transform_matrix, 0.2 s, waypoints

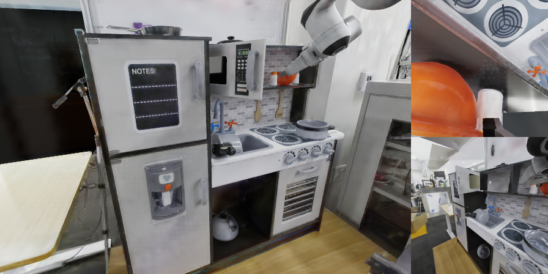R 721 -433 258, 76 31 -57, -46 87 -15, 8. Camera 120 332 290, 81 -49 -33, -52 -85 -3
matrix: -0.451 -0.465 0.762 0.721 -0.382 0.872 0.306 -0.433 -0.806 -0.153 -0.571 0.258; gripper: 0.008

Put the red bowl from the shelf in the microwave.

matrix: -0.453 -0.463 0.762 0.706 -0.379 0.873 0.306 -0.432 -0.807 -0.151 -0.571 0.262; gripper: 0.001
